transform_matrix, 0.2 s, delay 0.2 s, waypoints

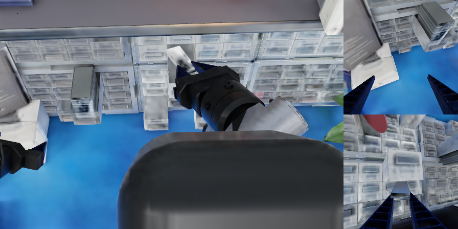R 522 -32 290, 82 30 -48, -33 94 2, 29. L 432 317 182, 76 -23 -61, -27 -96 2, 103. Camera -24 21 944, 55 -2 -83, -4 -100 0
right matrix: -0.462 -0.329 0.824 0.522 -0.141 0.944 0.298 -0.032 -0.876 0.022 -0.482 0.290; gripper: 0.029
left matrix: 0.587 -0.270 0.763 0.432 -0.150 -0.963 -0.226 0.317 0.795 0.018 -0.606 0.182; gripper: 0.103

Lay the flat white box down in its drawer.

right matrix: -0.463 -0.329 0.823 0.522 -0.141 0.944 0.298 -0.033 -0.875 0.022 -0.484 0.289; gripper: 0.019
